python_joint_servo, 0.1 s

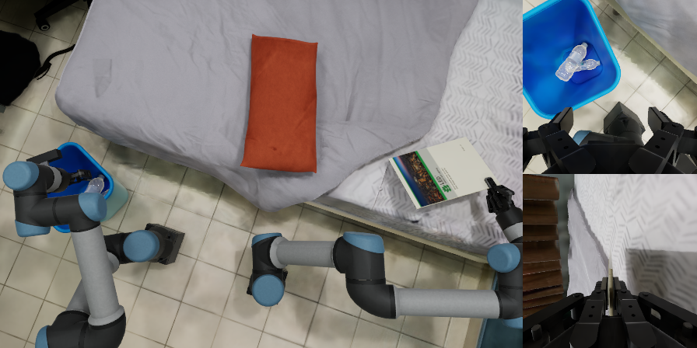R joints -250 -47 34 -53 -26 -26, 576 -805 597, 79 47 -40, -35 -21 -91, 6. L joints -154 -126 105 -72 -91 -13, 149 470 577, 6 2 -100, 63 -77 3, 85. Camera 194 -158 1804, 14 5 -99, 32 -95 0
right.servo_j([-4.370, -0.826, 0.587, -0.917, -0.456, -0.458])
right.gripper.move(0.006)
left.servo_j([-2.681, -2.199, 1.826, -1.259, -1.582, -0.228])
left.gripper.move(0.085)

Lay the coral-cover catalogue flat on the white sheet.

right.servo_j([-4.371, -0.820, 0.583, -0.919, -0.458, -0.456])
right.gripper.move(0.000)
